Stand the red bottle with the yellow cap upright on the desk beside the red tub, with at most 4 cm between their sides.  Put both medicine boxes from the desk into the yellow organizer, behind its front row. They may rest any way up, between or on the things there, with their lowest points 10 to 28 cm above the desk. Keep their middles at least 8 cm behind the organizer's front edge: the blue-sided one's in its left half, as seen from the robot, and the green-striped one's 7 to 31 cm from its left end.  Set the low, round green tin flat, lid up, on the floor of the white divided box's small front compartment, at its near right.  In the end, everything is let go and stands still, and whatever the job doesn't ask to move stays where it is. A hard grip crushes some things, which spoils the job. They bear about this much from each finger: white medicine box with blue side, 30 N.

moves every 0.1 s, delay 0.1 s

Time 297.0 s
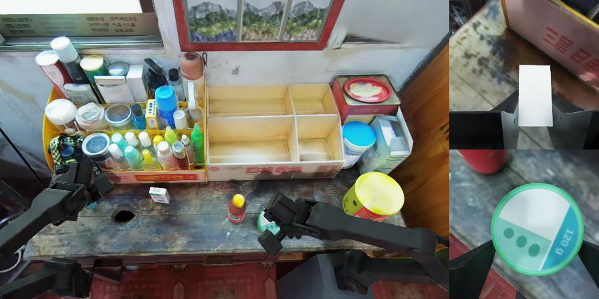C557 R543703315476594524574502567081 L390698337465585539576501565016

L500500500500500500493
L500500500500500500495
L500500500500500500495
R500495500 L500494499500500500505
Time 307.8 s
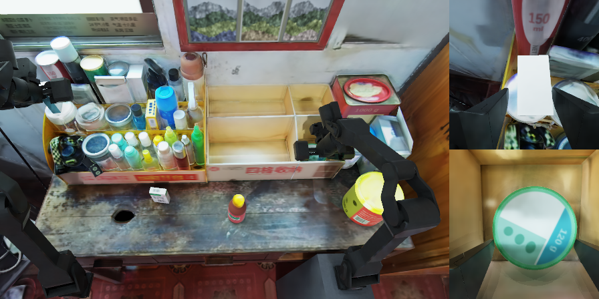C557 R582692372498597526600501503085 L374639391486579559598502522047

R500485498 L502491490500500500506
R500484498 L502492490500500500506
R500485498 L502492491500500500508
R500484498 L502492491
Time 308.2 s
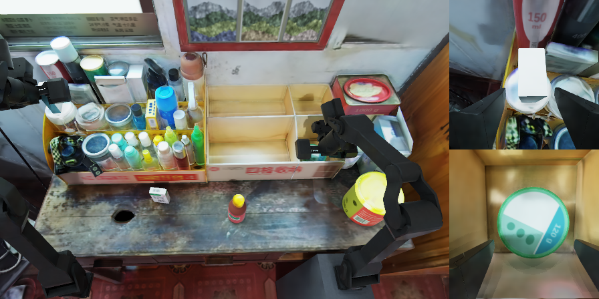C557 R582687370498597525600501503085 L375635387486579559598502522053

R500485498 L502491490500500500506
R500485498 L502491490500500500505
R500485497 L502492491500500500507
R500484497 L502492491
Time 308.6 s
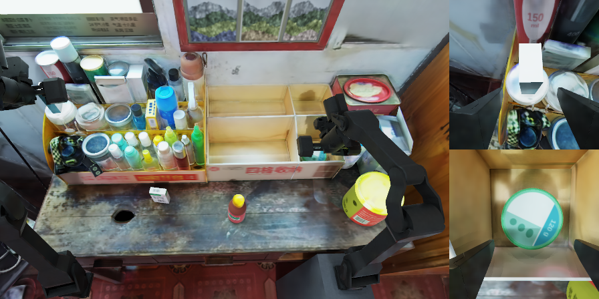C557 R582681369498597525600501503085 L375632383486579559598502522059

R501484498 L502492491500500500506
R500484498 L502491490
R500485497 L502491490500500500507
R500484498 L502492491
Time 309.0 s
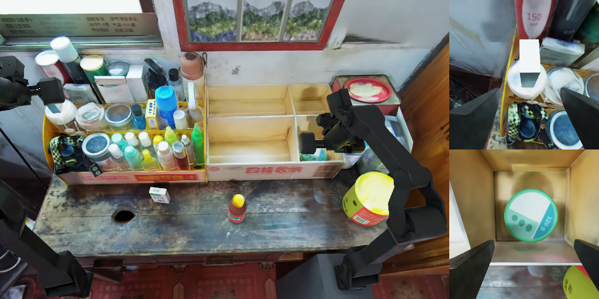C557 R582676368498597525600501503085 L376629380486580559598502522066

R501490499 L501495494
R500495500 L501498498
hold
hold
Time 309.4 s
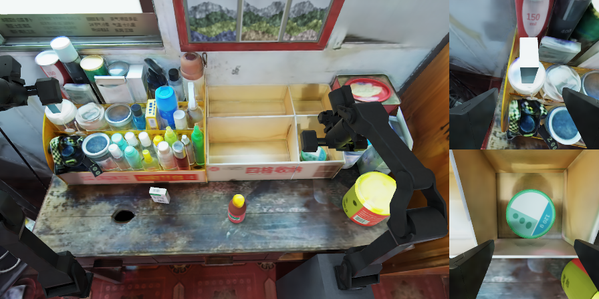C557 R582672368498597525600502503085 L377627378486580559598502522070

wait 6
L502501500
L511504501500501499500
L523509501499503499500
L535514501498504498500
L545519498497505498500
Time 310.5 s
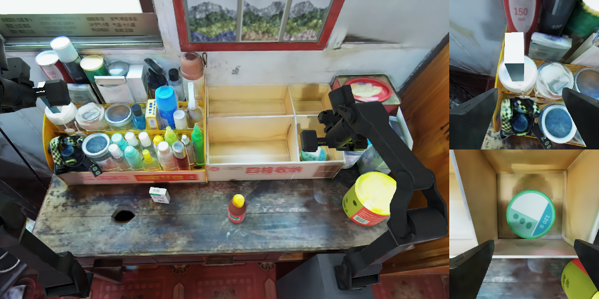C557 R582672368498597526600502503085 L383629378488580559598501519070

L552523494497505498500
L558527490497506498500
L562531484497506498500
L564535476497507499500
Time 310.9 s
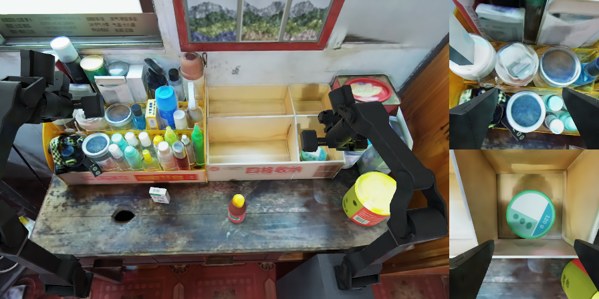C557 R582672368498597526600502503085 L405639375494583556599499511070

L563538469497508499500
L560540463497508499500
L554541458498508500500
L546541454498507500500
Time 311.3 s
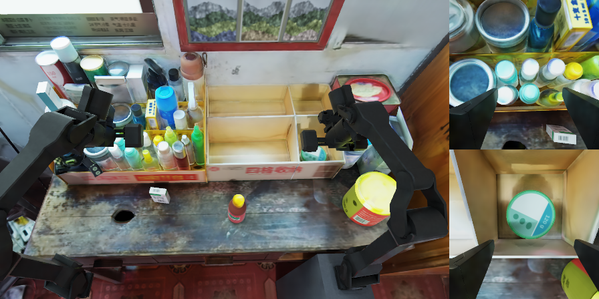C557 R582672368498597526600502503085 L427652364500585553600499502070

L540540452499508500500
L532538453499507500500
L524536455500507501500
L517534458500506501500
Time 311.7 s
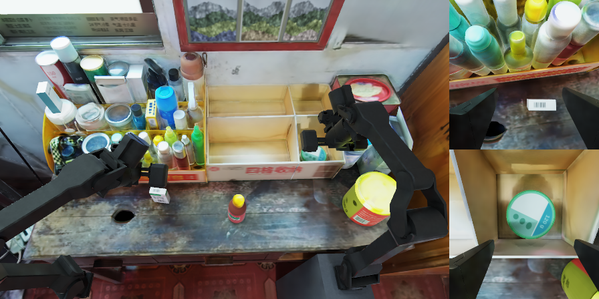C557 R582672368498597526600502503085 L444670343505586551599500489070

L512529464500505500500
L508523471500505500500
L504517479501503500500
L501510488
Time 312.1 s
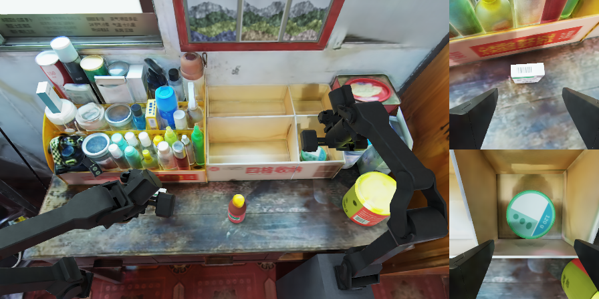C557 R582672368498597526600502503085 L448680329508585551598501482070

L500504495
hold
hold
hold
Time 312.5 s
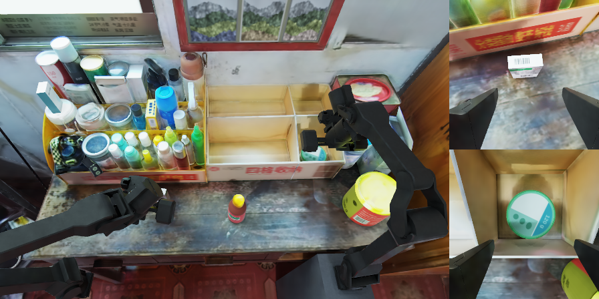C557 R582672368498597526600502503085 L449682327509585552598501482070

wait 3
R496500500501499500500
R484499497501495500500
R468499493502490500500
R453498489503486500500
R442497483504482500500
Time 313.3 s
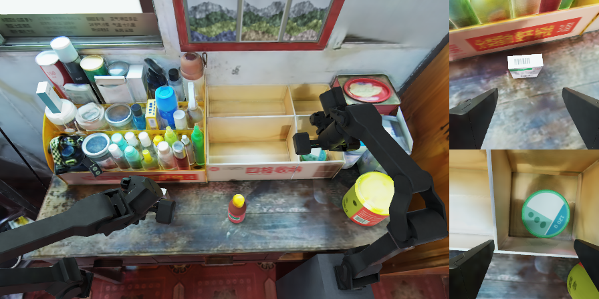C557 R573672366495596527599502513085 L449682327509585552598501482070

R435496475504480500500
R431496467504478501500
R431496459504477502500
R435496453504476502500
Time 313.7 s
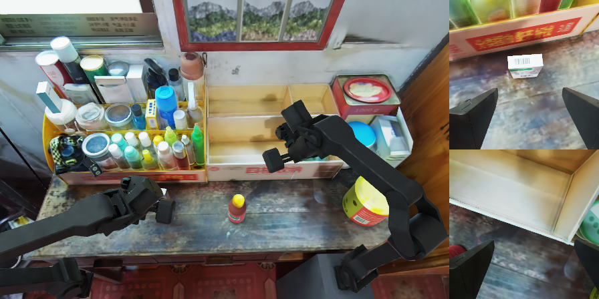C557 R547670355486594530591501540085 L449682327509585552598501482070

R441496448504477503500
R449497447503479503500
R458497450503481503500
R469497456502484502500
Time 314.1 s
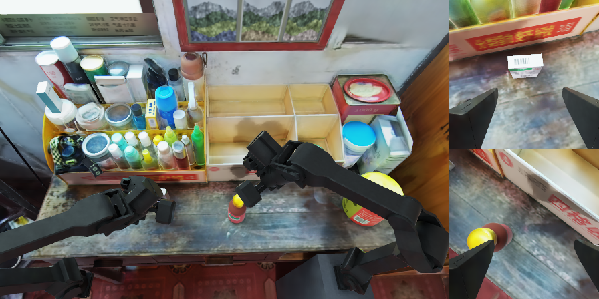C557 R524668335473592528574501567085 L449682327509585552598501482070

R478498466502488502500
R488500479501493501500
R496500492
hold
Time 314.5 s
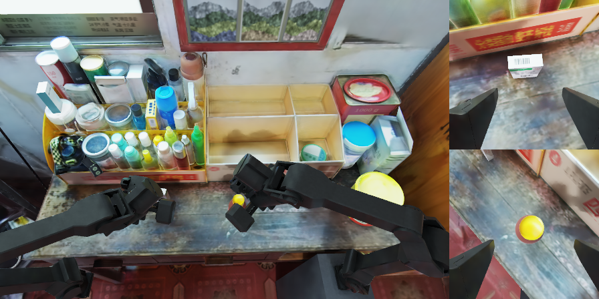C557 R517668323467591526564501577085 L449682327509585552598501482070

hold
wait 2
R499503501 L500504504
R498507502 L501508507501499500500
R497509503500500500495 L500511509501498500500
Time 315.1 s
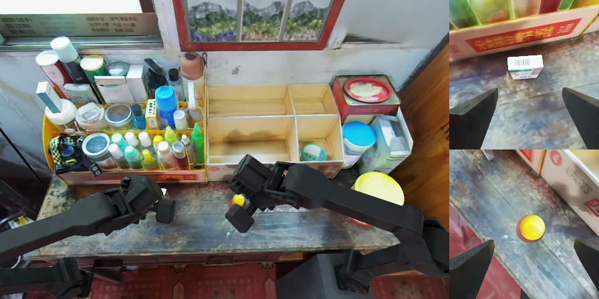C557 R516668323467591526564501577085 L449682328509585553598501482070

R498509503500500500495 L501511508501497500500
R498509503500500500493 L500511508501497500500
R498509502 L501511508502498500500
R497509502500500500493 L500511508502498500500
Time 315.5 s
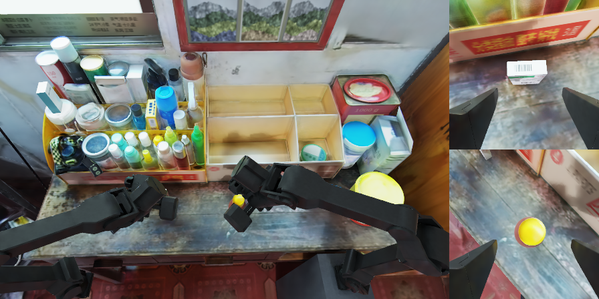C557 R515672324467590526564501576076 L449687331507584554599501486070

R497509502 L500511508501497500500
R497509502500500499495 L500511508501497500500
R498508502 L500512508
R497508502499500500495 L500512508
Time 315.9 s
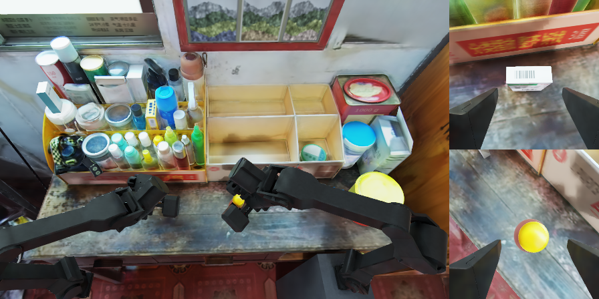C557 R514675325467591526565501576068 L449691334506582556599501489070

R497509503 L501512507
R498509502500499500495 L501511507
R498508501 L500511507
R498506501 L500510507
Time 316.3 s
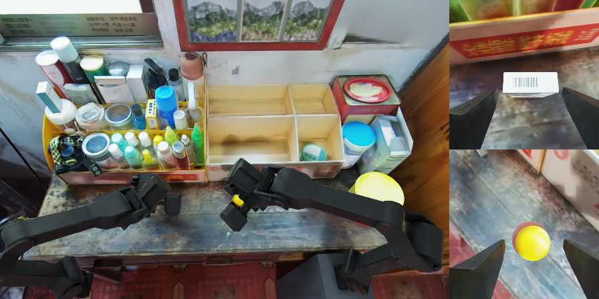C557 R513678326467591526565501576061 L450695337506582557599501489070

R498505501 L500510506
R499505501500500500495 L500508505
R499504501500500500495 L500506503
R499503500500500500490 L500504501500500501495
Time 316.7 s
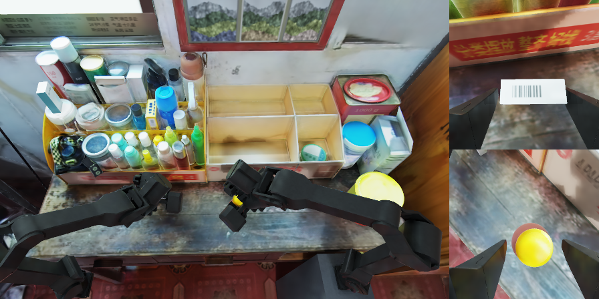C557 R513680327467590527564501576054 L450698340506582557599501489070

R500501500500500500490 L500502500500500500495
R500501500500500499490 L499501499500500500490
R500500500500500499490 L499501500500499500490
R500500500500500500490 L500501500500500500490
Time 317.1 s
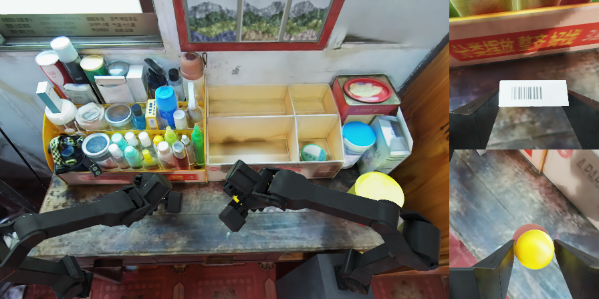C557 R513680327467590526564501576041 L450699340505582557599501489062

R500500500500500500490 L499501500500500500490
R500501500500500500490 L499501500500500501495
R500500500500500500495 L499500500500500500490
R500501500500500500490 L500500500500500500490
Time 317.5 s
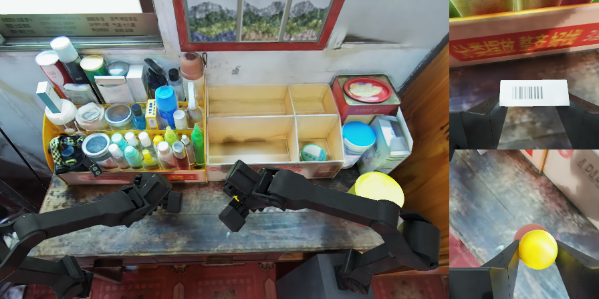C557 R513680327467591526564501577031 L450699340505582557599501490045

R500501500500500500495 L500501499500500500495
R500500500499500500495 L500500499500500500490
R500500500500500500495 L500501500499500500495
R500500500500500500505 L500500500500500500495
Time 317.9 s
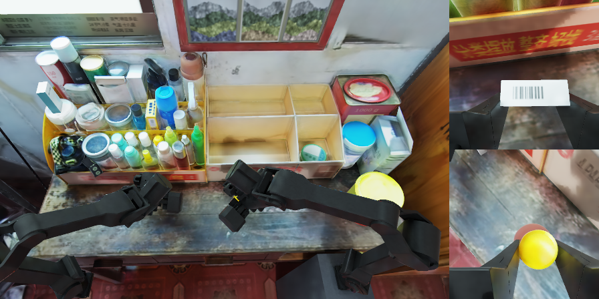C557 R513680327467591526564502577030 L450699340505582557599501490044

L500495499500500500495
L499489499500500500505
L499485500
L500485500
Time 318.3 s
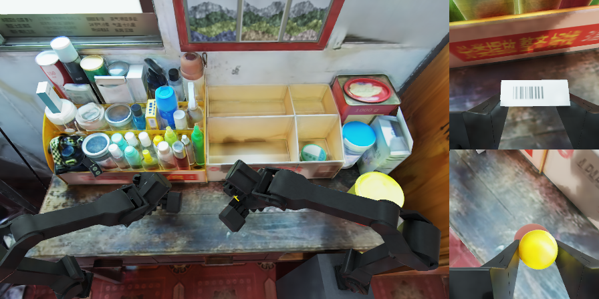C557 R513680327467591526564502577030 L449697339505582557599501489044

L500485499500501500500
L499485499500503500500
L498485499501505500500
L498485499501506500500
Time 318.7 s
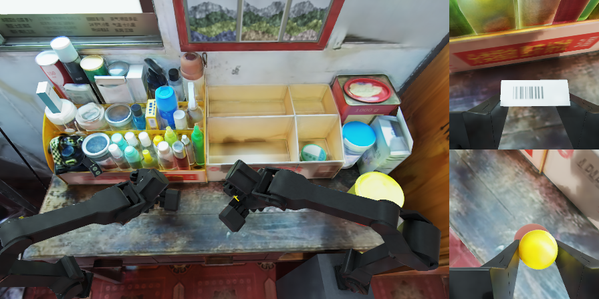C557 R513680327467591526564502577030 L449691339506582556599502487044

L498486498500505500500
L498485498500505499500
L497485497501506500500
L497486497501506500500
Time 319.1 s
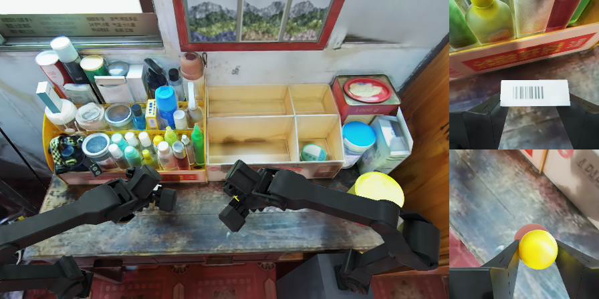C557 R513680327467591526564502577030 L448686338511582556598501479044

L497487497501506500500
L497486497500505500500
L496486496500506500500
L496486496501506500500
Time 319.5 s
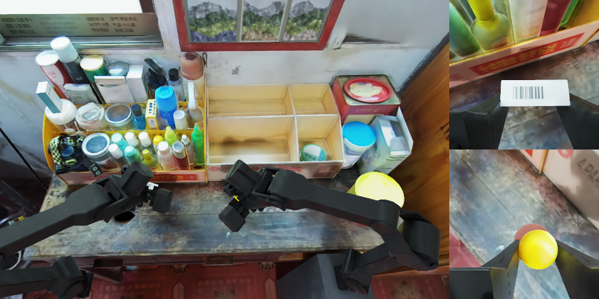C557 R513680327467591526564502577030 L447682337514582555596502472044

L495488496501506500500
L496487495500505500500
L495487495500505500500
L496487495501506500500
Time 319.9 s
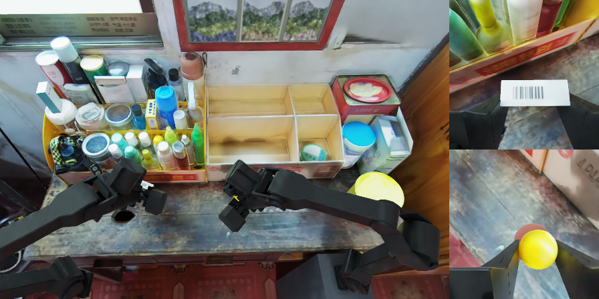C557 R513680327467591526564502577030 L445676334519582553593501464044

L495487495501506500500
L495488495501506500500
L497492497500503499500
R500496500500499500500 L497492497500503500500
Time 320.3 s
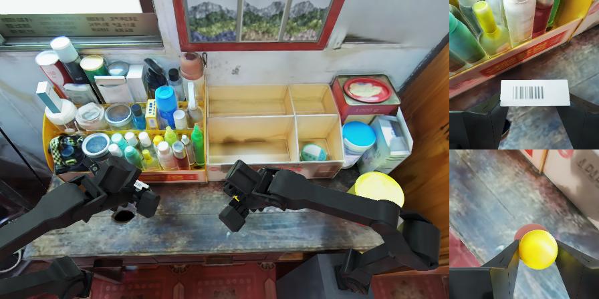C557 R513680327467591526564502577030 L443672333523582552591502458044

R500492500500498500500 L495490496500504500500
R500489499500495500500 L494488495501506500500
R499488499501493500500 L494488494501506500500
R499488500501493500500 L495488494501506500500
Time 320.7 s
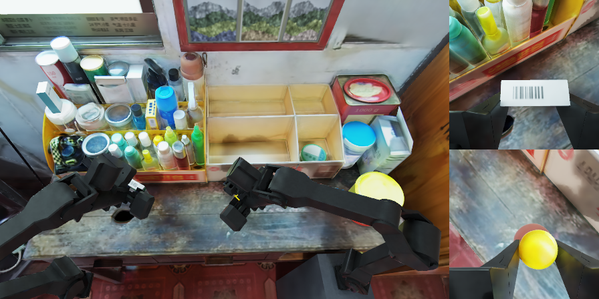C557 R513679327467591525562501578030 L441669331526582550588501452044

R499487501501493501500 L494488494500506500500
R499487500500493501500 L494488493500506500500
R499488500500493501500 L494488493501506500500
R499492500501495500500 L496493496501503500500
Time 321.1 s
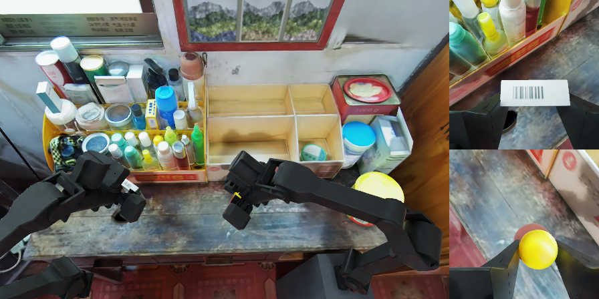C557 R513675327465591522554501584030 L439665328530582548584502445044

R499496500 L499496499
R499497500
R499498500
R499498500
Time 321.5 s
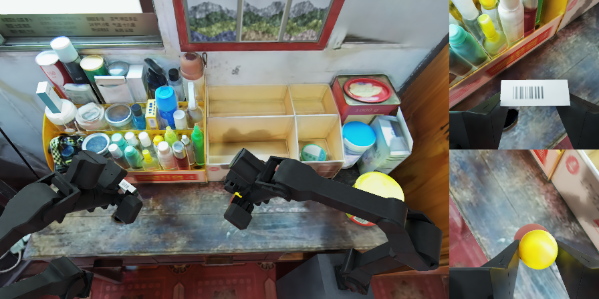C557 R513673327464591520550501587030 L438663327531582548582502443044

R500498501
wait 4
L499498503
L499492510500498500500
L498484521500494500500
L496479530500492500500
L493474539500490500500
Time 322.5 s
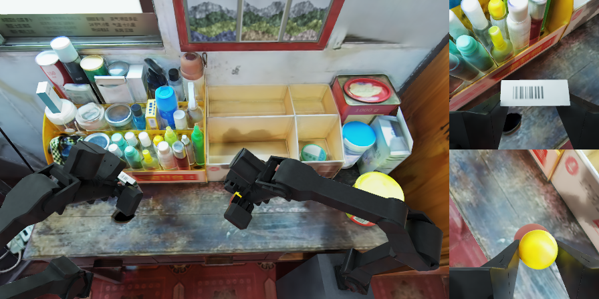C557 R513673327464591520550501587030 L437659333529582549585502447044

L489472546500489500500
L485473551500487500500
L481475554500487500500
L477478555500487500500
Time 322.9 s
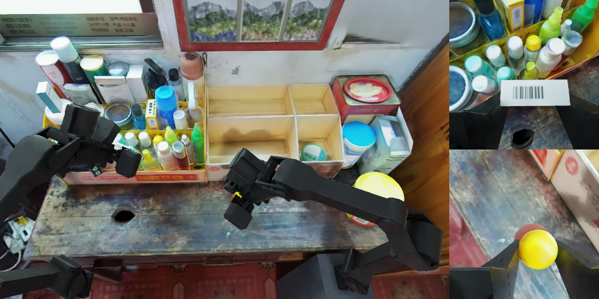C557 R513673327464591520550501587030 L433648352521582553592502462044

L473482554499487500500
L471487549499488500500
L470491543500489500500
L473494535500491500500
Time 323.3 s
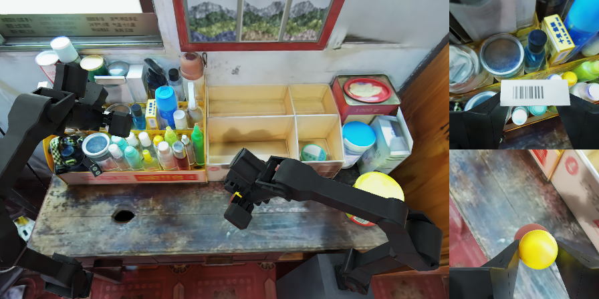C557 R513673327464591520550501587030 L422642373511582556598502478044

L479497526500493500500
L487499515500496500500
L495501506
hold
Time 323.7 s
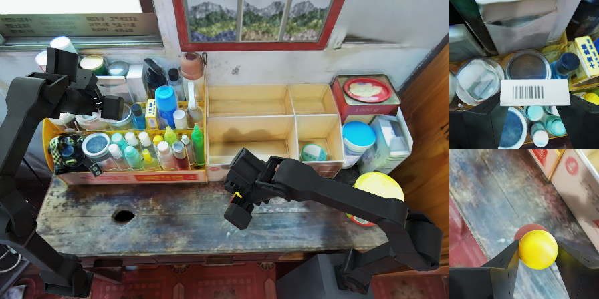C557 R513673327464591520550501587030 L415641382506582556599502487044

hold
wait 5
R504499502500502500500
R517497509500506501500
R535495518500512501500
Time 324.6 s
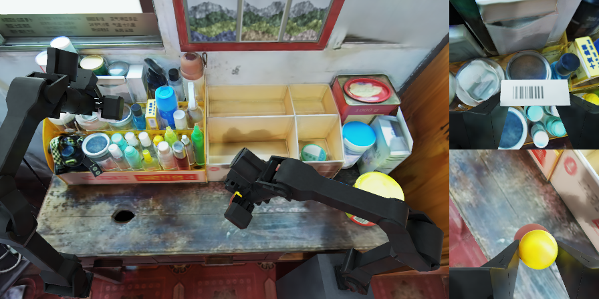C557 R514672327464591521552501586030 L415641382506582556599502487044

R553493524500517500500
R566494523499521500500
R576495518499525500500
R582497511500527500500
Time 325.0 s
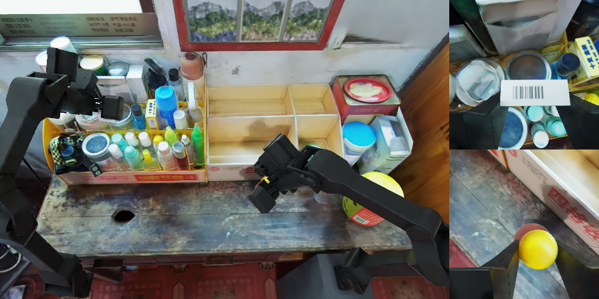C557 R536669336469590529571501570030 L415641382506582556599502487044

R583500502500528500500
R580505493500529499500
R573507485499529500500
R563509480499526500500
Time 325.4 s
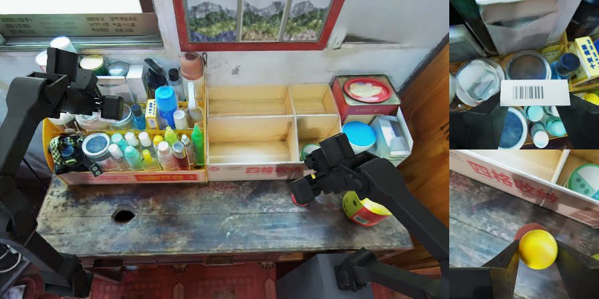C557 R568669336483590539593501537030 L415641382506582556599502487044

R552510478500523500500
R540511478500519500500
R528509483500515500500
R516505489500509500500
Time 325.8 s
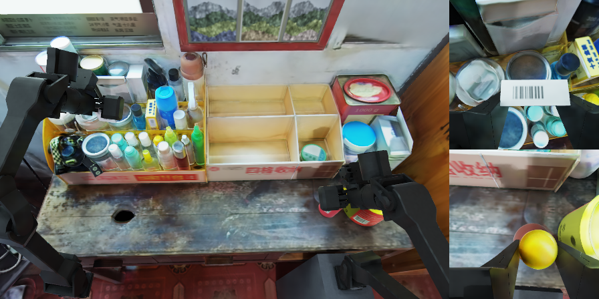C557 R587673328495590543600501508030 L415641382506582556599502487044

R506502496500504500500
hold
hold
hold
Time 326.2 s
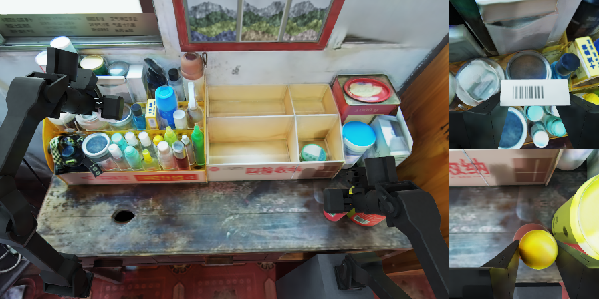C557 R590673326498590543600502502030 L415641382506582556599502487044

hold
R502504500 L500500506
R505506501 L502502511
R506507502 L502503514
R505507502 L502504514
R504508501500501500500 L502505514
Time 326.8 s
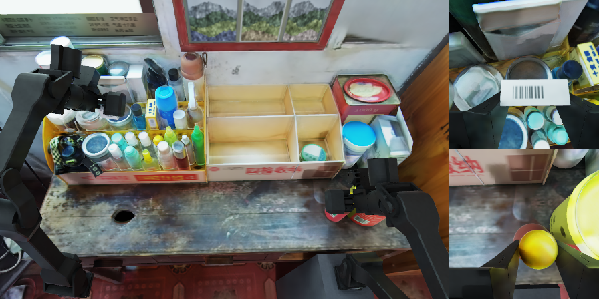C557 R592676326498590543600501501030 L415642386506582556599502487044

R504508501 L502506513
R503508501 L502507512
R503507501 L502508511
R501506501 L502509509
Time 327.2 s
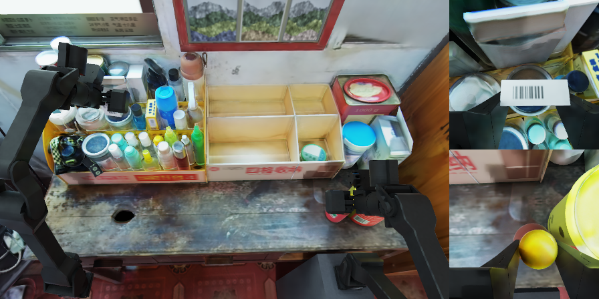C557 R593679327499590543600501500030 L416645391506583556599502487044

R501505500500501499500 L500509506
R500505500 L500508503
R500504500 L500507502
R500503500499500500530 L500504501500500500531
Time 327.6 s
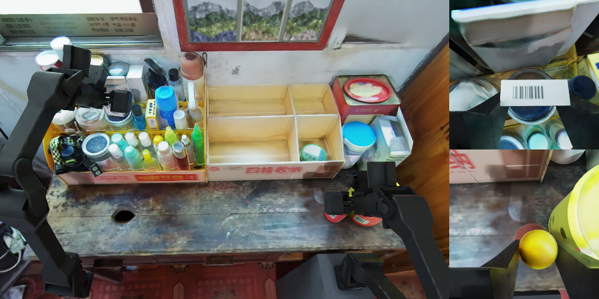C557 R593680327499590544600501500030 L416647393506582557599502487044

R500502499499500500530 L500503500499500500531
R500502499499500500520 L500503500499500500520
hold
hold
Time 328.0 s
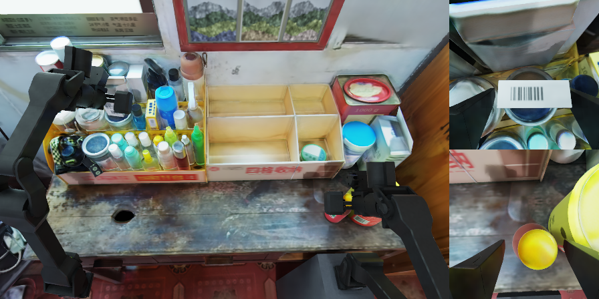C557 R593681327499590543600501499061 L416648393506583556599502487076

hold
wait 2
R500496498 L500497495
R500491495 L498494491
R500487494 L498493489
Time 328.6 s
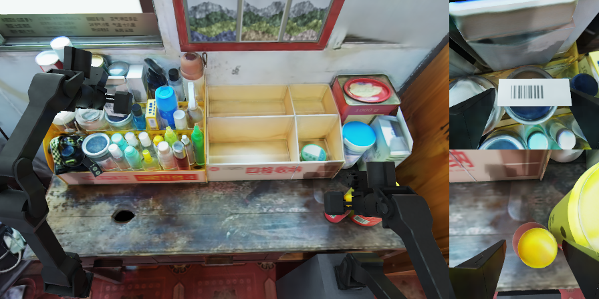C557 R593680326499590543600501499059 L416648392506583556599502487075

R500487495 L498494489
R500488495500500500505 L499494489
R500488495501500500505 L499493489
R500488494501500500506 L498493489
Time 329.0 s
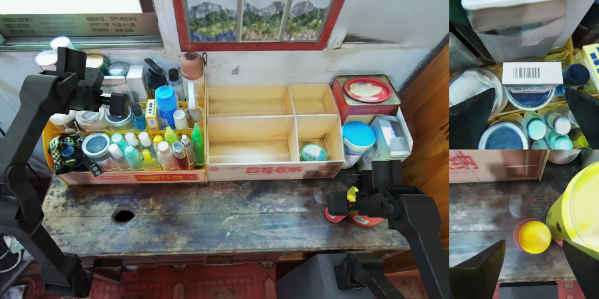C557 R593675324499590543600501499062 L415645388506583556599502487075

R500488494 L498493489
R500487495 L498494489
R499487495 L499493489
R499488495 L499493489
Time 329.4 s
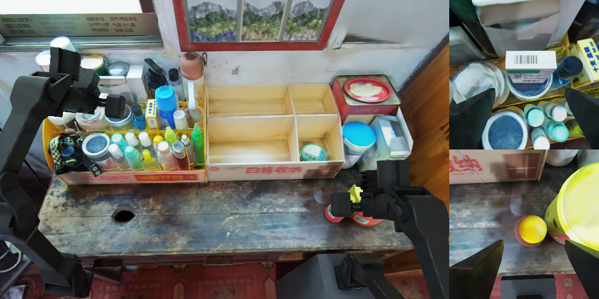C557 R593671322499590543600501499065 L415642384506583556599502487075

R500488494 L498494489
R500492496 L499496494
R500497499 L500499498
hold
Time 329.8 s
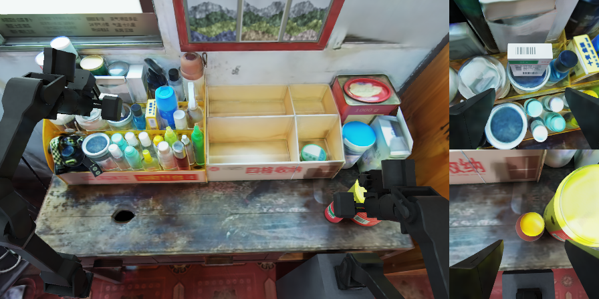C557 R593667320499590543600501499065 L414640380506582556599502487075

hold
hold
hold
hold
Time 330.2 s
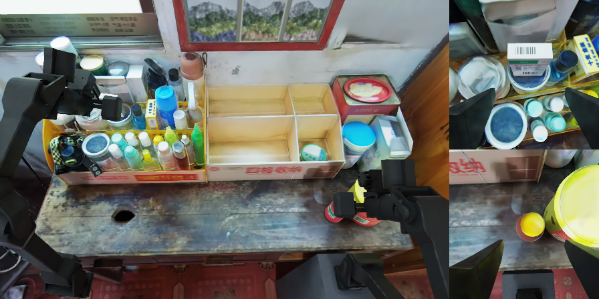C557 R593667320499590543600501499065 L414640380506583556599502487075

hold
hold
hold
hold
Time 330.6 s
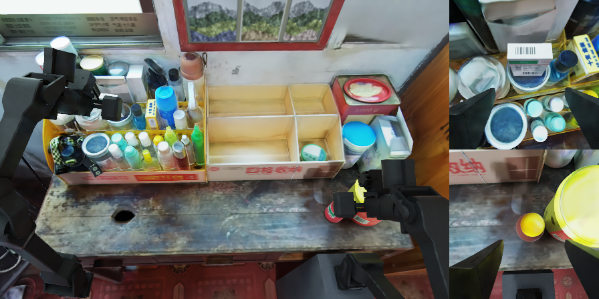C557 R593667321499590543600501499065 L414640380506583556599502487075

hold
hold
hold
hold
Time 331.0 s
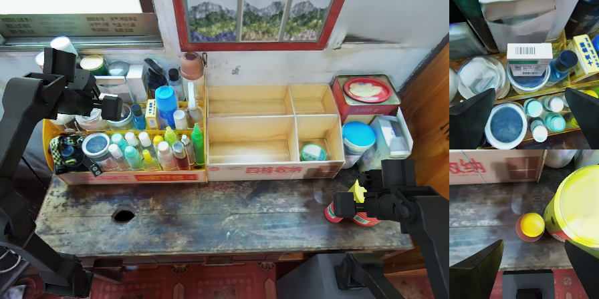C557 R593667321499590543600501499065 L414640380506583556599502487075

done
